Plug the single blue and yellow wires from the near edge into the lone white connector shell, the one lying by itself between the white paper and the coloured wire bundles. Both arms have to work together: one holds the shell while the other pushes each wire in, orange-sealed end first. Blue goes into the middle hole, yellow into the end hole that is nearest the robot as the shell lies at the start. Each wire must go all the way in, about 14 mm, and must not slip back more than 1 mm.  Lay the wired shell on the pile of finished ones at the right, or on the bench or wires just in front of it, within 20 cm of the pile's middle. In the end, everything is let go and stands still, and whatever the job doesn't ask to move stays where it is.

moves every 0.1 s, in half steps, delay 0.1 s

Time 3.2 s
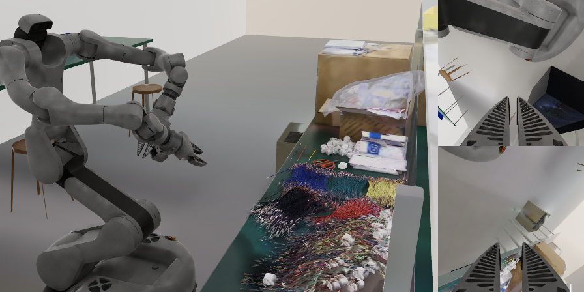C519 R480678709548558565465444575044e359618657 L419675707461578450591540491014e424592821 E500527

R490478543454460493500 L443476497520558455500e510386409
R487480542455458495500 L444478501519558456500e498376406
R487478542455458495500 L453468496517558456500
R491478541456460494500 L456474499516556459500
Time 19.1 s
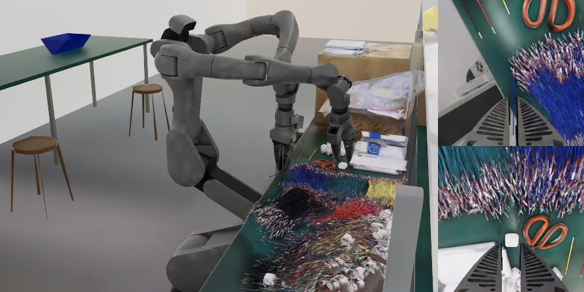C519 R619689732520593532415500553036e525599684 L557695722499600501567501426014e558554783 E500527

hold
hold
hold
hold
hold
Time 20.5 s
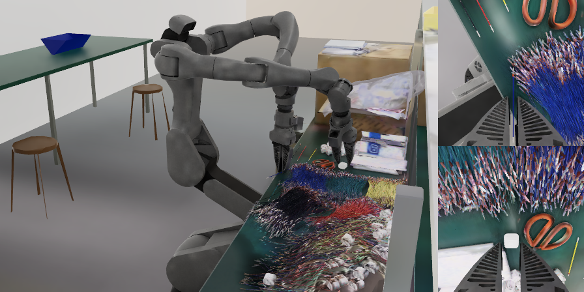C519 R621693735520592533415499553035e525602689 L557696722500600500567500426012e558555783 E500527

R500514500 L506504498
R498516501 L505504496
R498516501 L503504497
R498516501 L503504497
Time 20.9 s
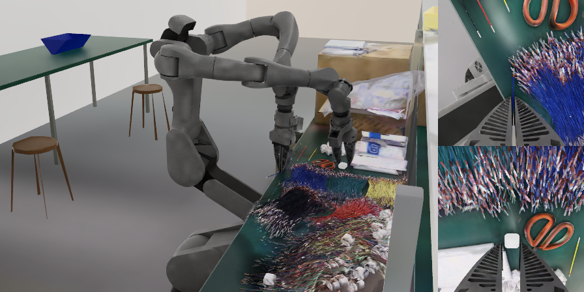C519 R621693735520592533415499553034e524602691 L557696722500600500567500426003e558555783 E500527

R498516501500498500465 L503504497499500498496
R499516503500498500465 L504504499
R491512503501498502473 L504500499
R491510505500498500473 L504500501
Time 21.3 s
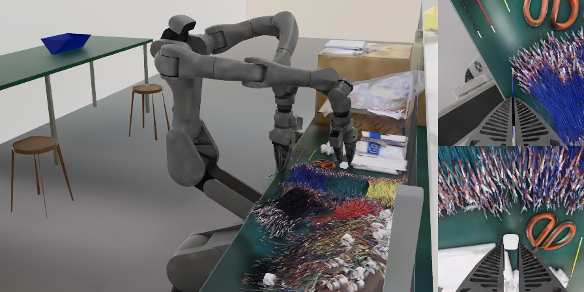C519 R622693734520592532415500553026e524602691 L557696723500600500567500425001e558555784 E500527

R491510505501498502473 L504500501
R491510505e502506512
R491510505e502506512
R491510505
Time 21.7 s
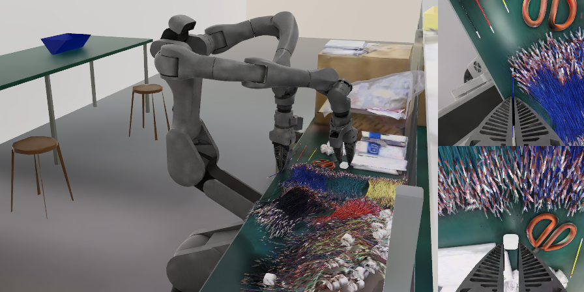C519 R622693734521592532415501552026e524603690 L557696722501600500567499426001e558555784 E500527

R491510503
R491510503
R491510503
R491510503
R491510503
R491510503
R491510503
R491510503
R491510503
R491510503
R491510503 L503500501
R491510503
R491510503 L502498506
R491510503 L503498508
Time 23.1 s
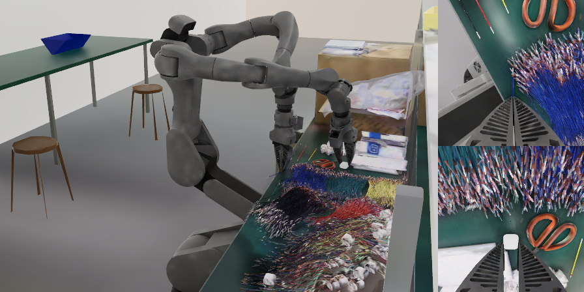C519 R622693734521592533415501552026e524603690 L557696722501600500567499426000e558555784 E500527

R491510503 L510498516
R491510503 L512498521501498502500
R491510503 L519496529500496500500
R491510503 L524496538500494500500
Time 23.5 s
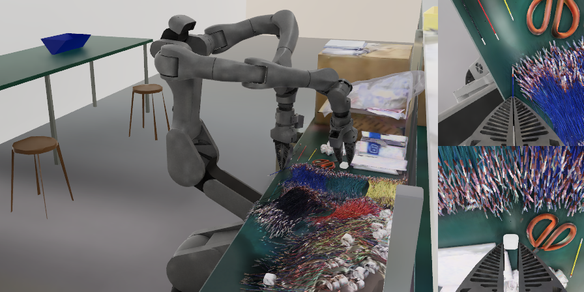C519 R622693734521592533415501552026e524603690 L559695727500600500568500427000e558554787 E500527

R491510503 L531496546498494501500
R491510503 L535496549498494501500
R491510503 L533496550498494501500
R491510503 L531498546497494499500
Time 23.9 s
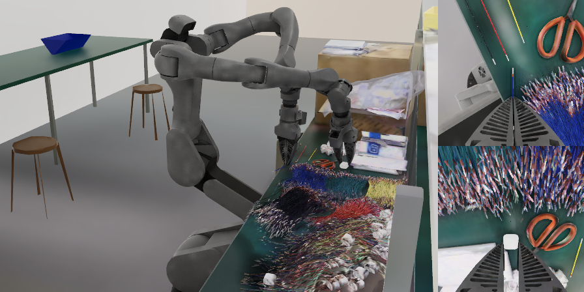C519 R622693734521592533415501552026e524603689 L564695737500600501572500430000e559552796 E500527

R491510503 L521498529
R491510503 L520498520500498500500
R491510503 L521500524
R491510503 L521500524500498500500
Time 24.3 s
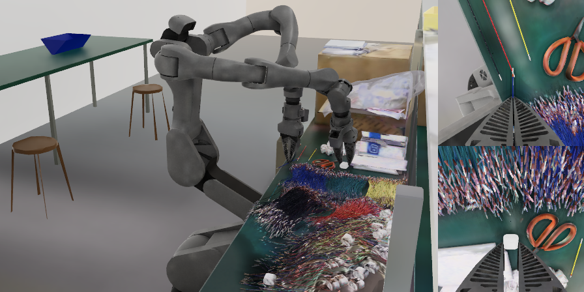C519 R622693734521592533415501552026e524603689 L568695744500600501574500433000e559551803 E500527

R491510503 L517498519497496499500
R491510503 L510498509
R491510503 L511500507
R491510503 L512502509
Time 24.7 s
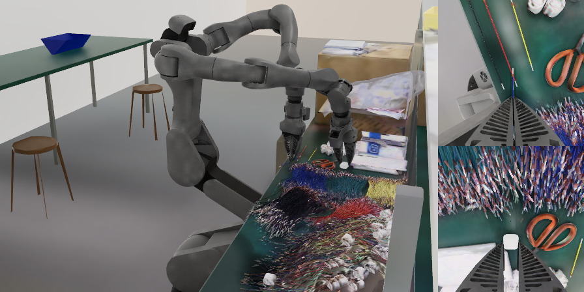C519 R622693734521592533415501552026e524603689 L570694748500600500576500434000e558551807 E500527

R491510503 L509500507
R491510503 L507500508500500500500
R491510503 L506500506
R491510503 L506504504
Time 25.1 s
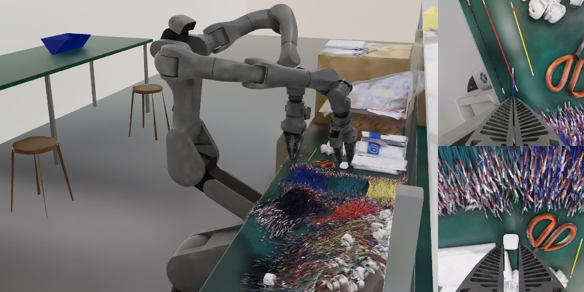C519 R622693734521592533415501552026e524603689 L571694750501600500576500435000e558551808 E500527

R491510503 L504506501
R491510503 L504508499
R491510503 L503510497
R491510503 L503508497
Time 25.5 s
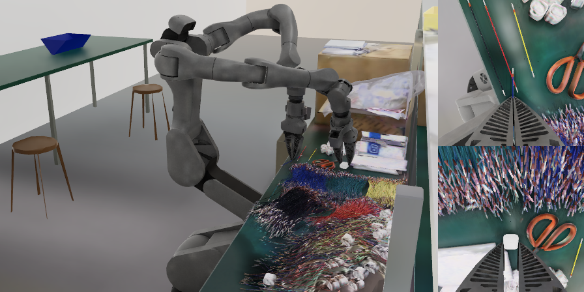C519 R622693734521592533415501552026e524603689 L571695751500600500576500435000e558551809 E500527

R491510503 L503504497
R491510503 L506504498
R491510503 L506504498
R491510503 L504504499
R491510503 L502502499
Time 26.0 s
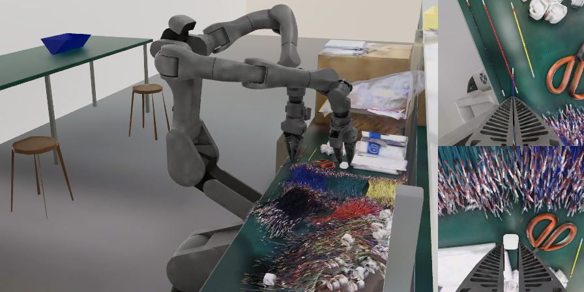C519 R622693734521592533415501552026e524603690 L572695750501600500576500435000e558551808 E500527

R491510503
R491510503
R491510503
R491510503
R491510503
R492510503
R492510503
R491510503
R491510503
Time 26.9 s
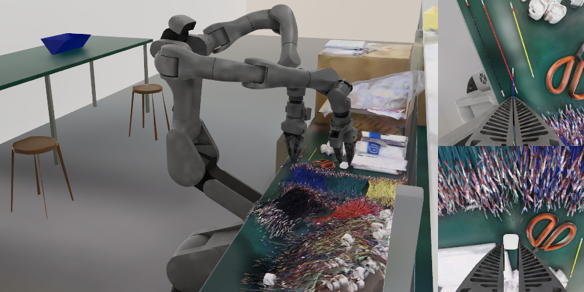C519 R622693734521592533415501553026e524603690 L572695750501600500576499435000e558551808 E500527

R491510503
R491510503
R492510503
R492510503 L502502499501500502514
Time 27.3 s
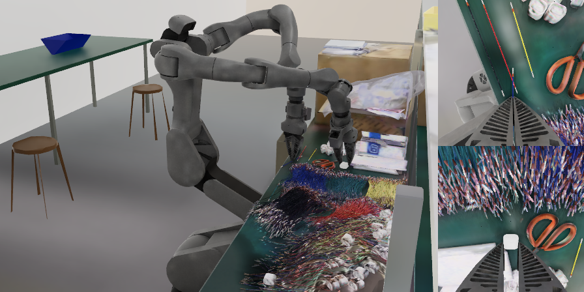C519 R622693734521592533415501552026e524603689 L572695750501600500576499435000e558551808 E500527

R491510503 L502504499501500502509
R491510503 L504504499500498500507
R492510503 L500506500
R492510503 L500506500
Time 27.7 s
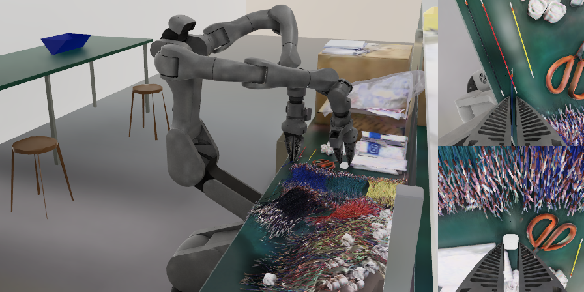C519 R622693734521592533415501552026e524603690 L572696750501600500576499435008e558551808 E500527

R491510503 L498506501
R491510503 L500504500501500502492
R492510503 L500504500501500502492
R492510503
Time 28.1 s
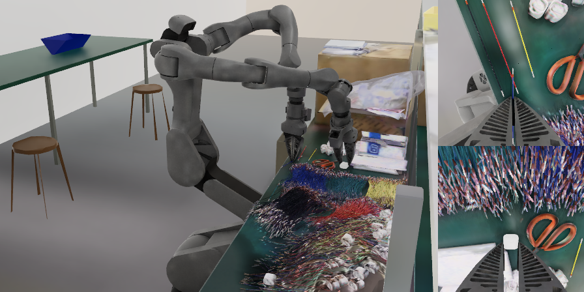C519 R622693734521592533415501552026e524603690 L572696750500600500576500435001e559552808 E500527

R491510503
R491510503
R492510503
R492510503
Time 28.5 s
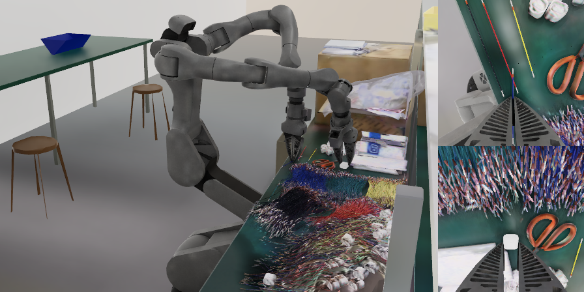C519 R622693734521592533415501552026e524603690 L572696750500600500576500435001e559552808 E500527

R491510503
R491510503
R492510503
R492510503
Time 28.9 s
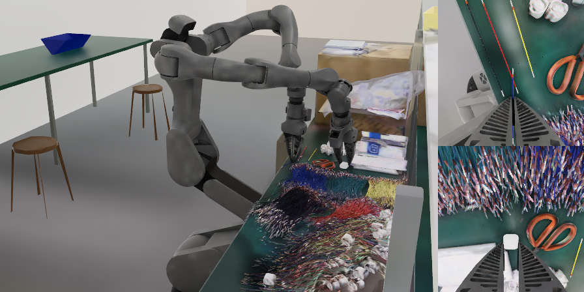C519 R622693734521592533415501552026e524603690 L572696750500600500576500435001e559552808 E500527

R491510503
R491510503
R492510503
R492510503
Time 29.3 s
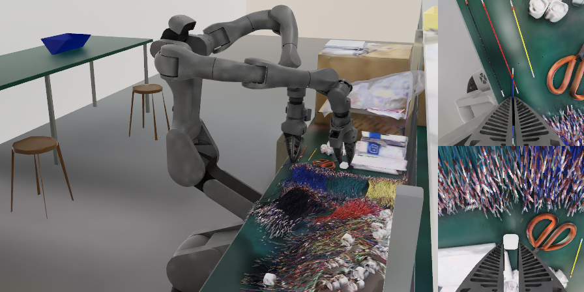C519 R622693734521592533415501552026e524603690 L572696750500600500576500435001e559552808 E500527

R491510503
R491510503
R492510503
R492510503
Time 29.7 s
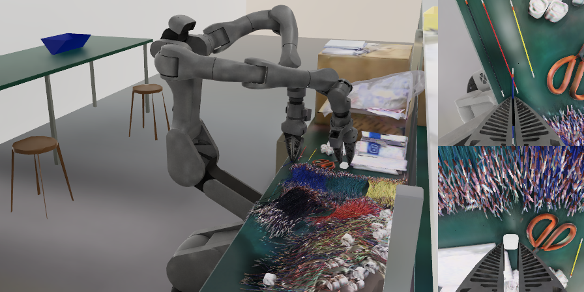C519 R622693734521592533415501552026e524603690 L572696750500600500576500435001e559552808 E500527

R491510503
R491510503
R492510503
R492510503
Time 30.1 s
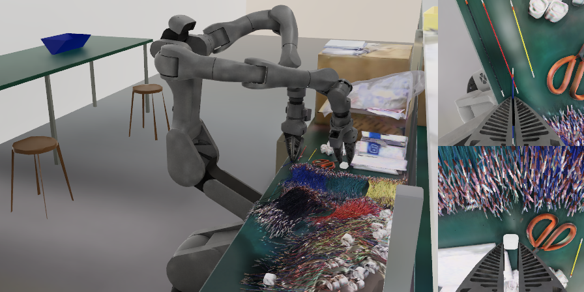C519 R622693734521592533415501552026e524603689 L572696750500600500576500435001e559552808 E500527

R491510503
R491510503
R492510503
R492510503
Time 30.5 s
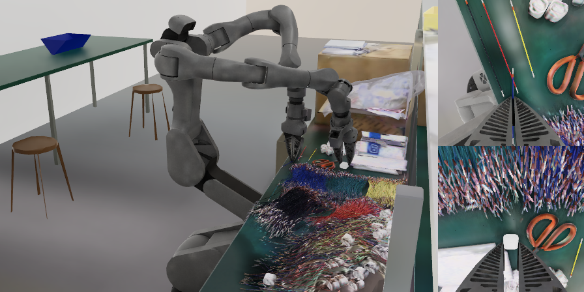C519 R622693734521592533415501552026e524603689 L572696750500600500576500435001e559552808 E500527

R491510503
R491510503
R492510503
R492510503
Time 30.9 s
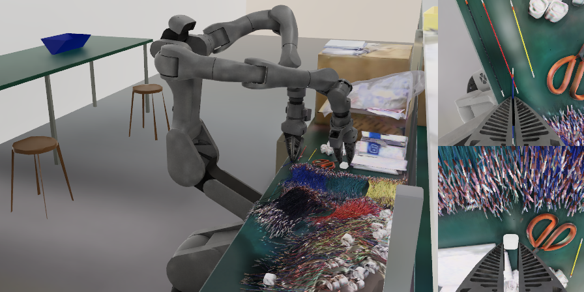C519 R622693734521592533415501552026e524603689 L572696750500600500576500435001e559552808 E500527

R491510503
R491510503
R492510503
R492510503
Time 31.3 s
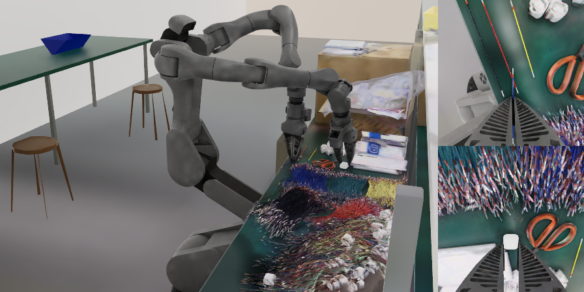C519 R622693734521592533415501552026e524603690 L572696750500600500576500435001e559552808 E500527

R491510503
R491510503
R492510503
R492510503
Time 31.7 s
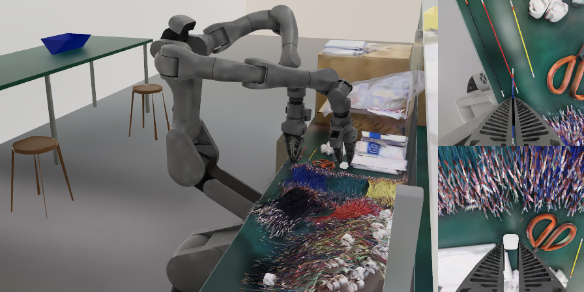C519 R622693734521592533415501552026e524603690 L572696750500600500576500435001e559552808 E500527

R491510503
R491510503
R492510503
R492510503
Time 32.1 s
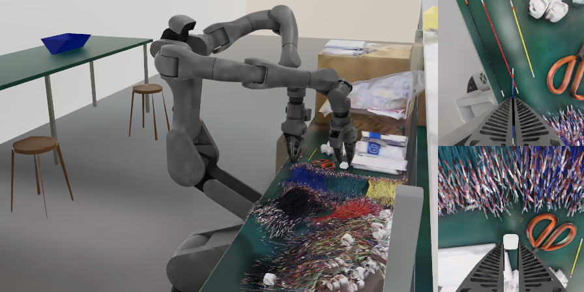C519 R622693734521592533415501552026e524603690 L572696750500600500576500435001e559552808 E500527

R491510503
R491510503
R492510503
R492510503
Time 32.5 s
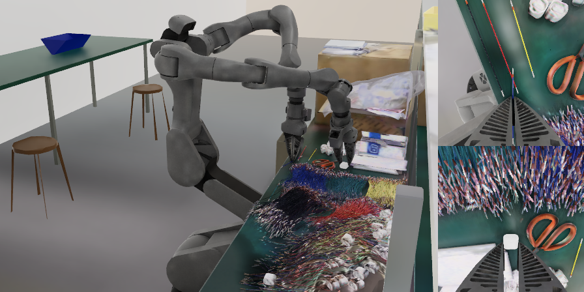C519 R622693734521592533415501552026e524603689 L572696750500600500576500435001e559552808 E500527

R491510503
R491510503
R492510503
R492510503
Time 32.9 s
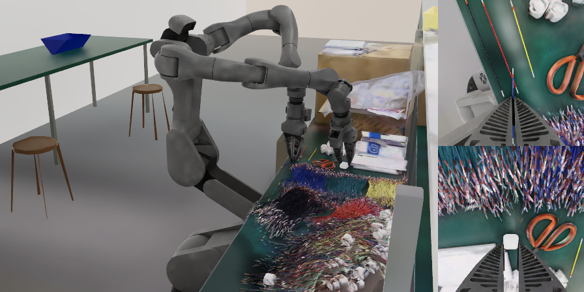C519 R622693734521592533415501552026e524603689 L572696750500600500576500435001e559552808 E500527

R491510503
R491510503
R492510503
R492510503
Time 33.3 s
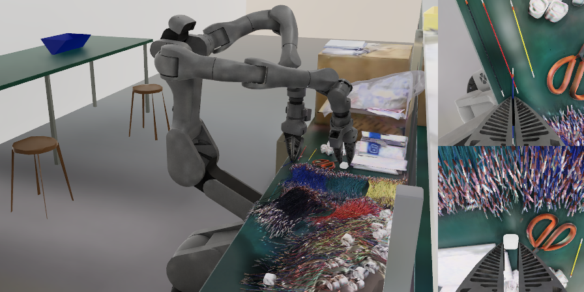C519 R622693734521592533415501552026e524603689 L572696750500600500576500435001e559552808 E500527

R491510503
R491510503
R492510503
R492510503
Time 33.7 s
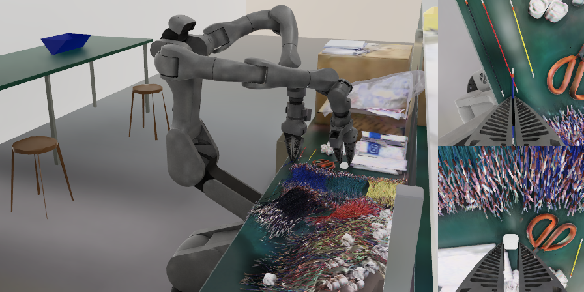C519 R622693734521592533415501552026e524603689 L572696750500600500576500435001e559552808 E500527

R491510503
R491510503
R492510503
R492510503
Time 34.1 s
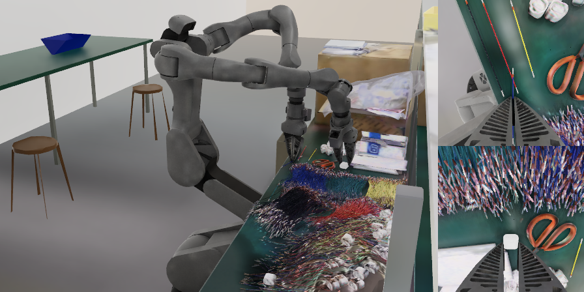C519 R622693734521592533415501552026e524603689 L572696750500600500576500435001e559552808 E500527

R491510503
R491510503
R492510503
R492510503
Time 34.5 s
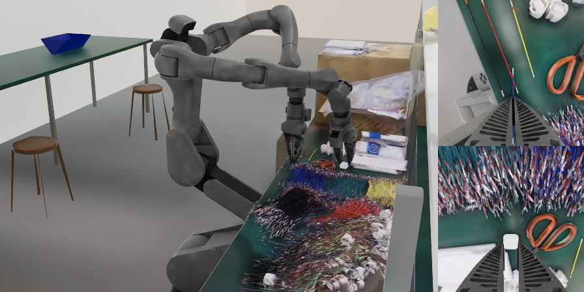C519 R622693734521592533415501552026e524603689 L572696750500600500576500435001e559552808 E500527

R491510503
R492510503
R492510503
R492510503
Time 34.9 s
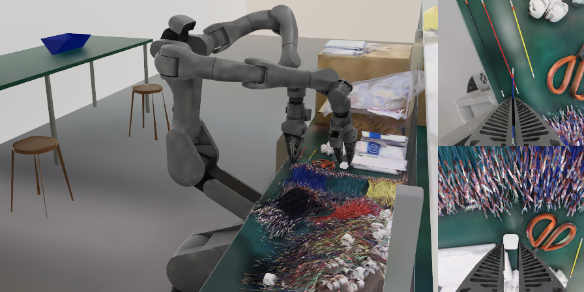C519 R622693734521592533415500553026e524603690 L572696750500600500576500435001e559552808 E500527

R491510503
R491510503
R492510503
R492510503
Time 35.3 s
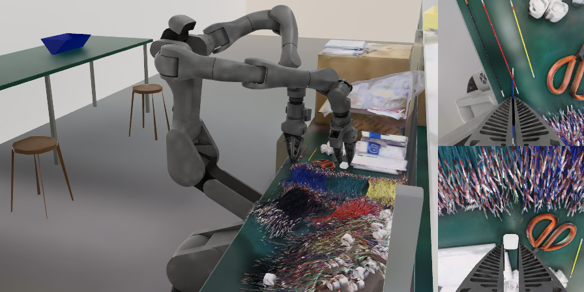C519 R622693734521592533415501552026e524603690 L572696750500600500576500435001e559552808 E500527

R492510503
R491510503
R491510503
R492510503
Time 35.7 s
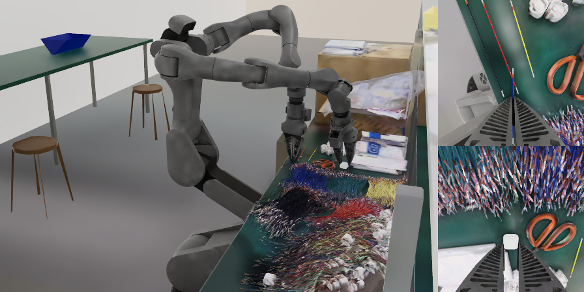C519 R622693734521592533415501552026e524603690 L572696750500600500576500435001e559552808 E500527

R492510503
R492510503
R492510503
R492510503
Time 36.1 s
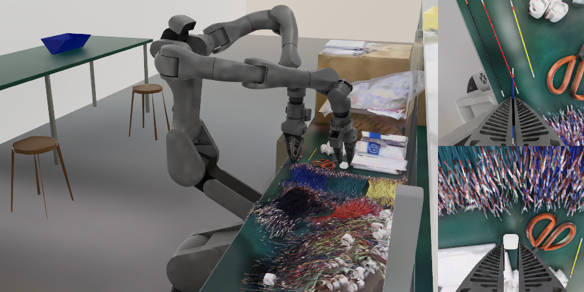C519 R622693734521592533415500553026e524603690 L572696750500600500576500435001e559552808 E500527

R490506501 L502498499
R489504500 L502494499
R486494496 L501480497
R485486493502502506490 L501470496499500498499
R485472482504506505490 L497452484494502496499
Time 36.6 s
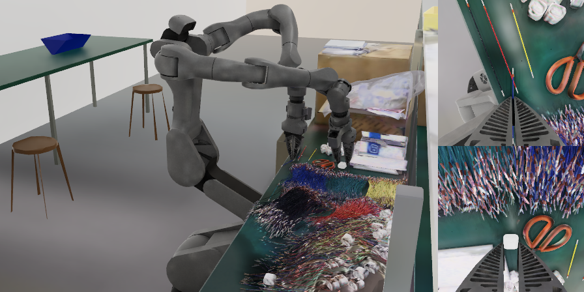C519 R620693734519592533414499552026e524602686 L572694750500600500576500434001e558550809 E500527

R479462476506508506490 L496440478492502494499
R469456462510512511490 L495434457485506488499
R461454457514516514490 L490432442479508482499
R451456452519518517490 L483442430473510478499
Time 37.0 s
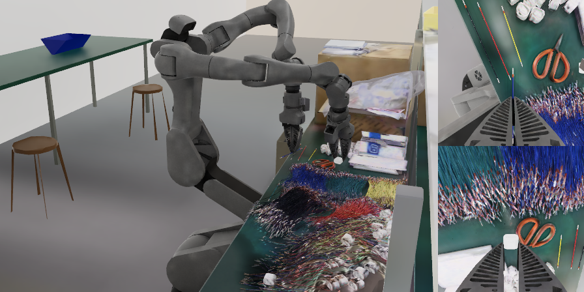C519 R614685730516591538418491557026e523598677 L570683743507599491573489432001e555545813 E500527

R450460448519520519490 L481452424470512477499
R449464446520522520490e477478430 L477466423470512477499
R449466452520520520490e475478435 L477476423470512477499
R454468448517520517490 L473486425470514477499
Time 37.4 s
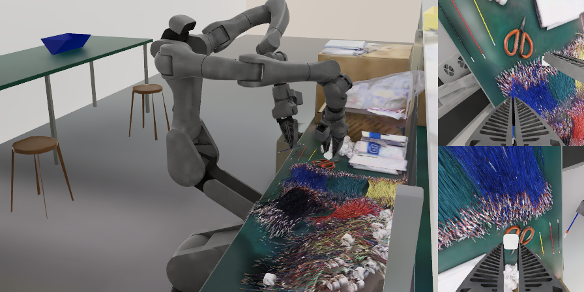C519 R603678723509587549429471564026e519595663 L567673726523592468562461432001e554545817 E500527

R450470454517520519490 L471490425471514478499
R450474454520522520490 L471492425473514478499
R448474457520520520490 L475492424472514476499e530546447
R452480460517518519490 L476496432476512479499e527542444
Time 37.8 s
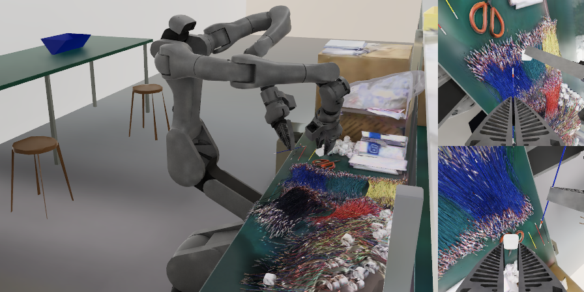C519 R593672714505580559443454568026e513593652 L564668709535577446546436438001e558552813 E500527

R459482468516516515490 L478500444479512484499
R465486474513514512490e472488463 L486502456483510487499
R470490477510510511490e477482470 L492500467485508488499
R491486480506506504490 L501500478491504493499e504506471
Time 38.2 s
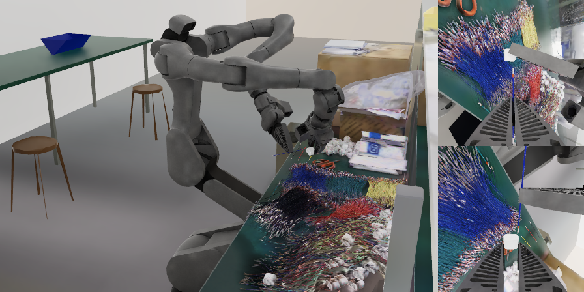C519 R584669709503574567456441568026e507593645 L561667697539563432533422446001e562560805 E500527

R494488489505506502490 L506500487494502496499e499490475
R494496494503504503490 L509494490
R494498494 L508496497
R497498497 L508496497
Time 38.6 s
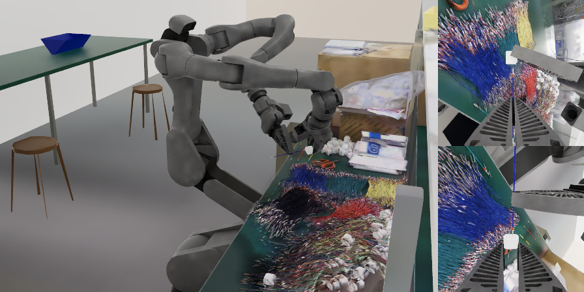C519 R583667707504572569459438567026e505592642 L561667695539559430530419449001e562560802 E500527

Re501490497 L505498496
Re501490497 L503498497
R504494501 L503498497
hold
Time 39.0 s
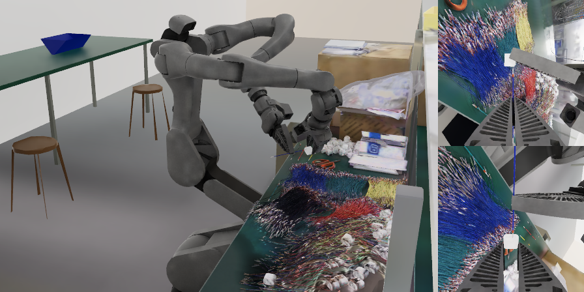C519 R582668706504572569460438567026e505591642 L562667695539559429529419449001e562560802 E500527

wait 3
L500506500
L501510502
L499512503
L498506501
L501504502e498490488
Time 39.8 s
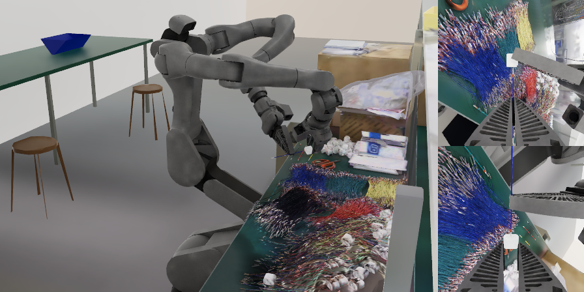C519 R582667706504572569459438567026e505591642 L562668695539559429530419449001e562560801 E500527

Le498490488
hold
hold
hold
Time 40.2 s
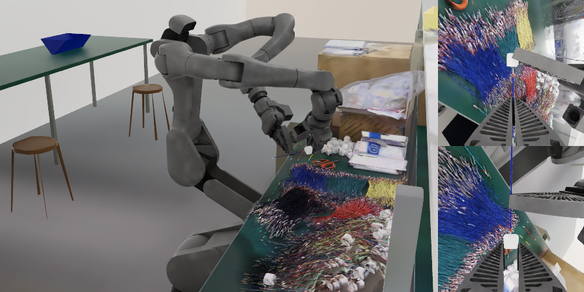C519 R582667706504572569459438567026e505591642 L562668695539559429529419449001e562559800 E500527

hold
L503502503
L504502505
L503500503
L503500501
L502500499
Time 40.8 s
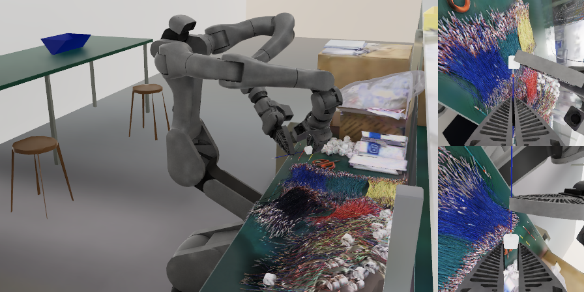C519 R582667706504572569459438567026e505591642 L562668696540559430530419449001e562559801 E500527

L502498499e497488492
L504498501e497486491
L506498500
L504500499
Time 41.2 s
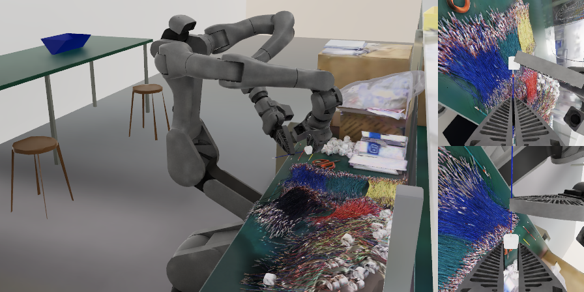C519 R582667706504572569459438567026e505591642 L563668696539559429530419449001e561557800 E500527

hold
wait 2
L503500501
L506500504
L508498504
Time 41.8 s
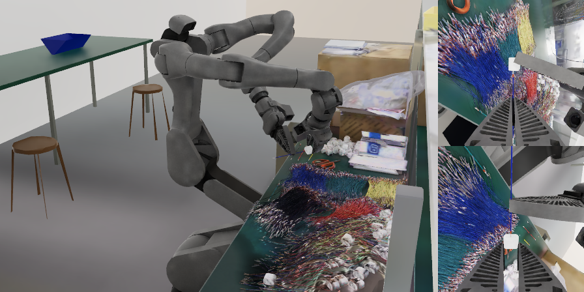C519 R582667706504572569459438567026e505591642 L563668697539559429530419449001e561557801 E500527

L508500504
L508500504
L510500503
L510500505
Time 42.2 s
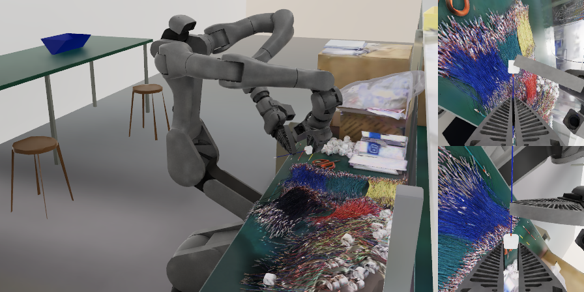C519 R582667706504572569459438567026e505591642 L564668697539559429529419449001e561556802 E500527

L510500505
L505500502
hold
hold
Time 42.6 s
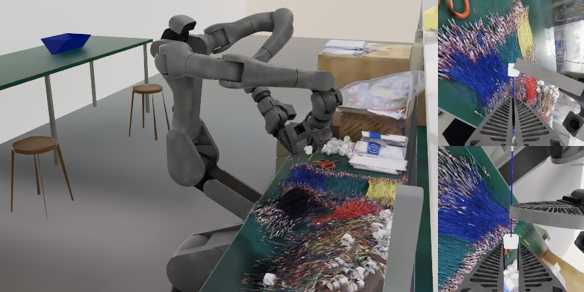C519 R582667706504572569459438567026e505591642 L565668698539559429530419449001e560555802 E500527

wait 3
L503502501499500498514
L503502501499500498513
L502502499500500500510
hold
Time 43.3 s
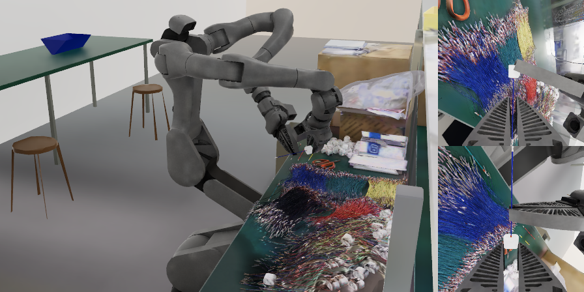C519 R582667706504572569459438567026e505591642 L566668698540559429529419449011e560555803 E500527

hold
hold
L494492508
L490484520
L492474548506496506500
